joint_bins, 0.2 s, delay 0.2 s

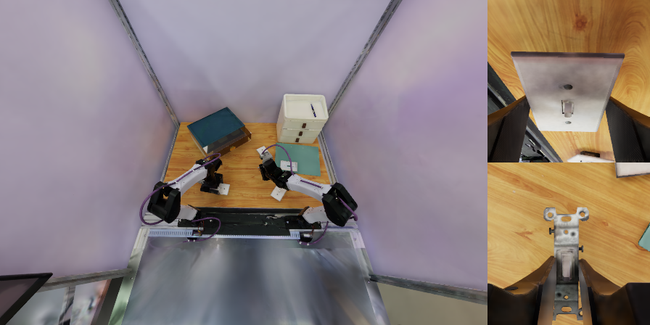R joints 43 79 41 -6 14 13, 279 -91 82, 68 30 -67, 41 -91 1, 22. L joints -25 79 49 -61 0 -106, 181 183 61, -2 1 -100, 99 -16 -3, 69. Camera -158 25 954, 50 1 -86, 2 -100 0

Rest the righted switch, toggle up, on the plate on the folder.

102 131 132 121 97 98 25 120 143 143 128 128 139 167
